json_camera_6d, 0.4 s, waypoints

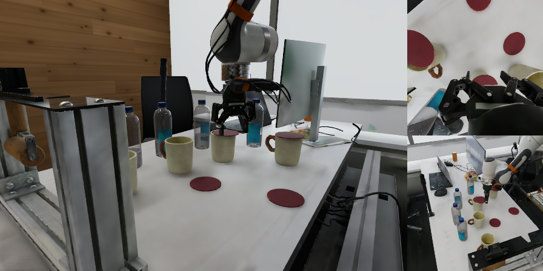R 98 -4 766, 1 97 24, -92 11 -38, 88. Camera 303, 0 -97 -25
{"arm": {"position": [0.098, -0.004, 0.766], "rotation": [0.395, 0.218, -0.892, -0.919, 0.105, -0.381], "gripper": 0.088}}

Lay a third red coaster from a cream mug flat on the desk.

{"arm": {"position": [0.085, 0.007, 0.797], "rotation": [0.397, 0.225, -0.890, -0.918, 0.103, -0.383], "gripper": 0.089}}
